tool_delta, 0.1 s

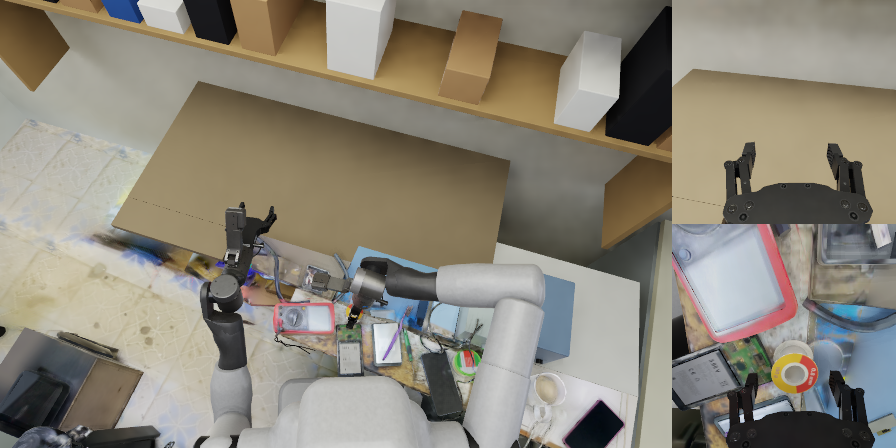R 52 1188 295, -9 100 2, 32 1 95, 72. L -207 983 514, 13 24 96, 99 0 -14, 72. Camera 1245, 0 90 43, 100 0 0

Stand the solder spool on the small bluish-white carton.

R497503512499499500500
